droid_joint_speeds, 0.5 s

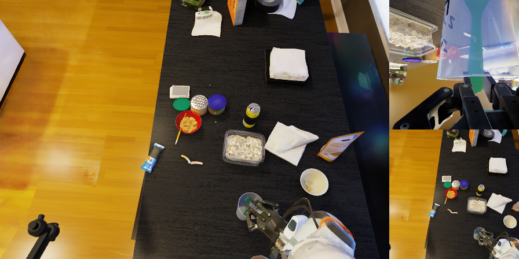R joints 13 9 -40 -157 94 115 -161, 412 -3 177, 54 69 -49, -79 61 0, 21. Camera 170 128 1137, 43 13 -89, 29 -96 0

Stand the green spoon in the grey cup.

[0.00, -0.01, 0.00, 0.00, 0.00, 0.01, 0.00, 0.64]
